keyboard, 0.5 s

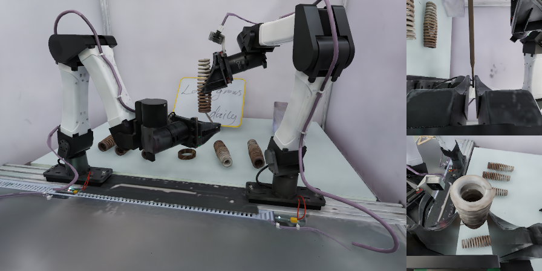R 4 134 789, -95 30 -1, -1 1 100, 48. L 30 219 642, 66 0 75, 0 -100 0, 4. Camera 403, 0 36 93, 100 0 0

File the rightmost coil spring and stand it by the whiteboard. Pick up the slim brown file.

R> x44 L> f2 x4
